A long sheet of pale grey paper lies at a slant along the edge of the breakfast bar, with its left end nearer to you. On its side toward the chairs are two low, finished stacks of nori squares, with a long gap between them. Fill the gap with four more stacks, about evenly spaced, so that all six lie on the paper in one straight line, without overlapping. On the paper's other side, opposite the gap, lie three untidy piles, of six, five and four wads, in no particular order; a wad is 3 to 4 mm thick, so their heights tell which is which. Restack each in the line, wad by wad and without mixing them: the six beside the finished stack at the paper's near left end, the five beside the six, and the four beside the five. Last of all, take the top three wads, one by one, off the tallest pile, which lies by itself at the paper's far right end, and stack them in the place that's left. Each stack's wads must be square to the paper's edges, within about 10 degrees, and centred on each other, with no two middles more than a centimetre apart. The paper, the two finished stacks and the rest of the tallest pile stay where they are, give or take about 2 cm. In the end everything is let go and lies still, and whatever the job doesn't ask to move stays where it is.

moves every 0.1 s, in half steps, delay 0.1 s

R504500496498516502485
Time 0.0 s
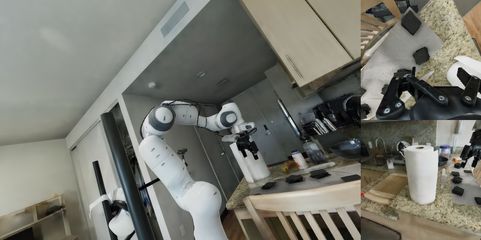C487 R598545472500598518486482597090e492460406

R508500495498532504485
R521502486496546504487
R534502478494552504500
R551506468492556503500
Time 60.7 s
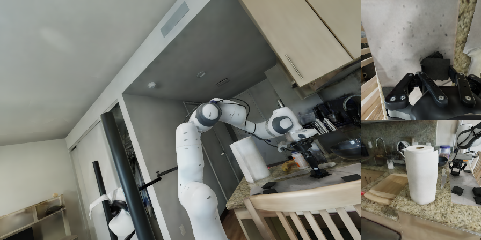C487 R652582440500600500561500579054e543471417

R496492502500500500492
R496484500
R482472499500498500490
R468464498
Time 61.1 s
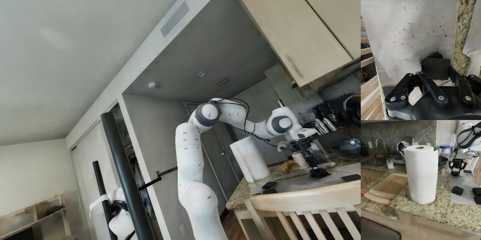C487 R652581440500600499561501579054e542471417

R440466495502496500490
R416472492
R418482492500494500490
R410490491500494498490
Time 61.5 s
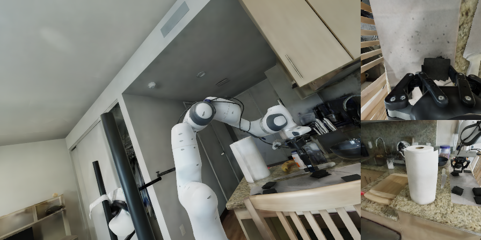C487 R645577439499600499561501579054e536468416

R406496491502494498490
R406500491502494496490
R404500491502494496490
R404500493502494494490
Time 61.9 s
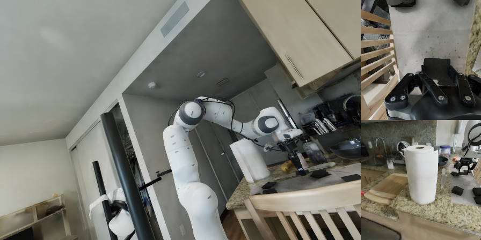C487 R632576438497600499560503580054e525463414

R406500493502494494490
R406504493503492492490
R410510493503494492490
R420512494503494492490
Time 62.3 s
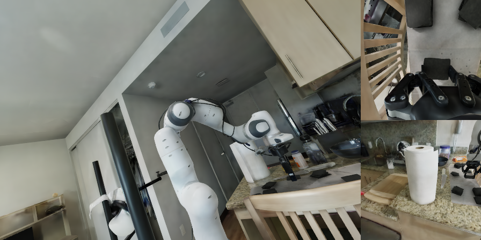C487 R618576437497600498558503581054e514461412

R436518495503494492490
R452522496505494492490
R466524499504494494490
R478522500504494494490
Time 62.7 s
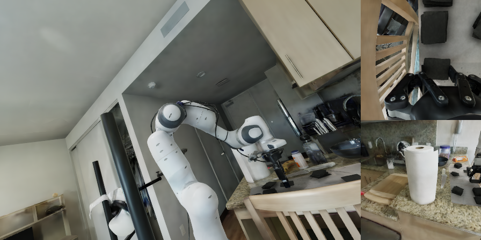C487 R607579436497600498557503582054e505460410

R490520503504494494490
R500518506504494494490
R506518506504494494490
R508518507504494494490
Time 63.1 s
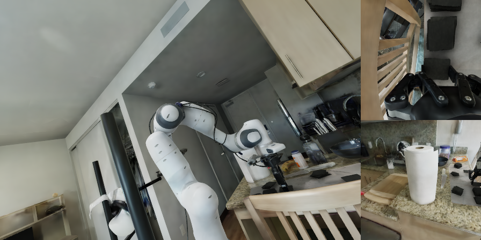C487 R603582435498600498557503582054e503460409

R510514507504494494490
R512514507504494496490
R514516507504496496490
R515514509504496496490
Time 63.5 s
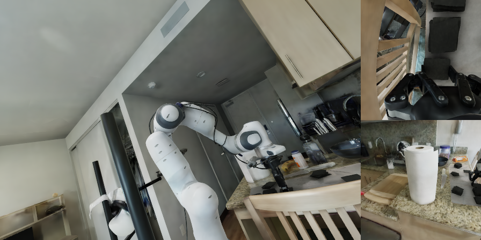C487 R603584435498600498556502583054e503460409

R515512509504496496490
R515510509502496496490
R517508509502496496490
R517508509502496496490
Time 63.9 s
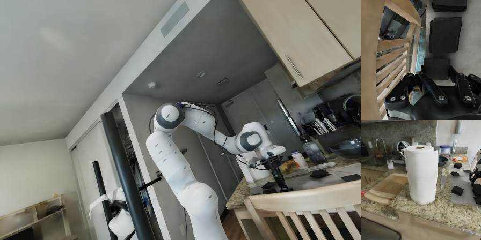C487 R602585435498600499556502583054e503460409

R517508507
R514508505
R510506505
R506502502
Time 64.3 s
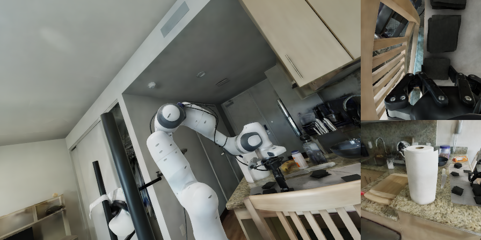C487 R604586435500600499555501584054e504460410

R504498502
R504496502
R504496502
R502496502
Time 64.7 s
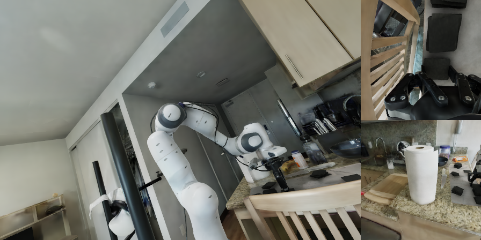C487 R604586436500600499554501584054e505460410

hold
hold
hold
hold
